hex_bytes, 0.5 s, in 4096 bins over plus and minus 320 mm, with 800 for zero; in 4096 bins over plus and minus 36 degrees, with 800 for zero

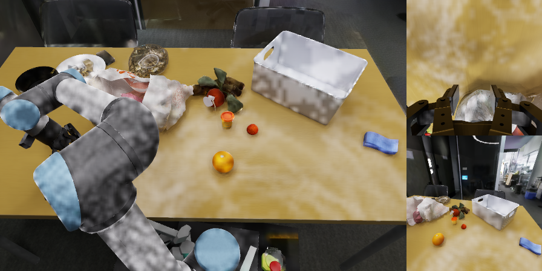R -424 780 543, 50 86 -3, 6 0 100, 41. Camera 852, 0 78 62, 100 1 0

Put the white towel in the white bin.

8037FB7FF8017FB804FFE
